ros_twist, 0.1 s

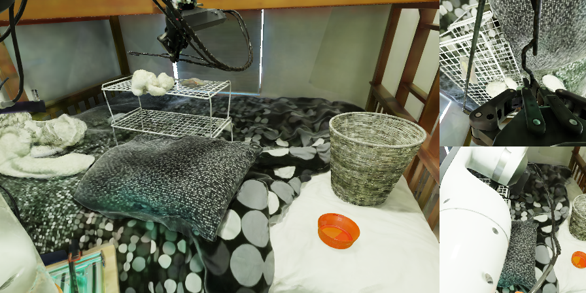R 424 472 490, -10 45 -89, -90 -41 -11, 9. Camera 230 -347 621, 33 81 -49, 92 -40 -4

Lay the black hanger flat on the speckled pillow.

twist: {linear: {x: -0.053, y: -0.099, z: -0.003}, angular: {x: 0.05, y: -0.16, z: 0.17}}
gripper: {position: 0.000}
